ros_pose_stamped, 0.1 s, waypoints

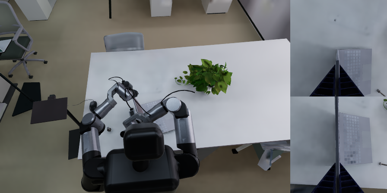R 343 -16 234, 51 -14 -85, 22 -93 28, 8. L 569 34 230, 42 -17 -89, 23 -93 28, 8. Camera -122 -30 1334, 53 -2 -85, -9 -100 -3
right_pose: {position: {x: 0.3432, y: -0.0159, z: 0.2340}, orientation: {x: 0.950, y: 0.144, z: 0.253, w: 0.110}}
right_gripper: {position: 0.0079}
left_pose: {position: {x: 0.5690, y: 0.0335, z: 0.2297}, orientation: {x: 0.962, y: 0.144, z: 0.200, w: 0.118}}
left_gripper: {position: 0.0080}

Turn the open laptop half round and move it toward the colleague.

right_pose: {position: {x: 0.3446, y: -0.0421, z: 0.2368}, orientation: {x: 0.926, y: 0.253, z: 0.268, w: 0.086}}
right_gripper: {position: 0.0000}
left_pose: {position: {x: 0.5535, y: 0.0581, z: 0.2342}, orientation: {x: 0.939, y: 0.249, z: 0.215, w: 0.099}}
left_gripper: {position: 0.0000}
